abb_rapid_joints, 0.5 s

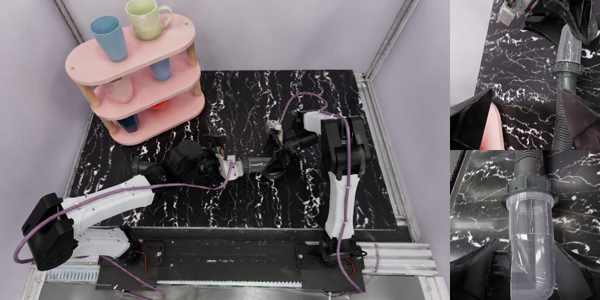R joints 8 127 80 -68 -71 -93, 299 -115 42, -27 91 -31, 92 14 -38, 63. L joints -51 71 43 8 4 47, 263 4 198, 54 -77 -34, -71 -20 -67, 86. Camera -167 -16 953, 50 3 -87, 2 -100 -3
T_ROB_R: MoveAbsJ [7.8,126.5,79.6,-67.9,-70.6,-92.6], vmax, fine, tool0;
T_ROB_R: g_MoveTo 63.4;
T_ROB_L: MoveAbsJ [-51.3,71.0,42.5,8.2,3.6,46.7], vmax, fine, tool0;
T_ROB_L: g_MoveTo 86.5;

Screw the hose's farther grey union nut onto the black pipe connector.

T_ROB_R: MoveAbsJ [7.7,126.4,79.3,-67.8,-70.7,-92.6], vmax, fine, tool0;
T_ROB_R: g_MoveTo 87.1;
T_ROB_L: g_MoveTo 86.3;
